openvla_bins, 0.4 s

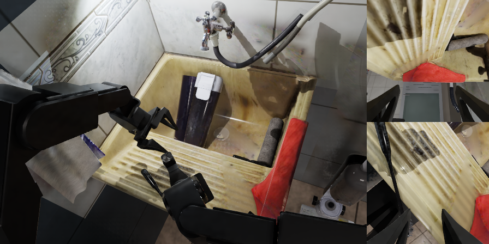R 16 186 652, 8 25 96, 88 -47 5, 42. L -41 51 773, 76 54 35, 37 -81 46, 79. Camera 986, -21 -56 -80

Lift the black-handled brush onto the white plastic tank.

116 137 129 126 114 116 91 128 128 128 128 128 128 204
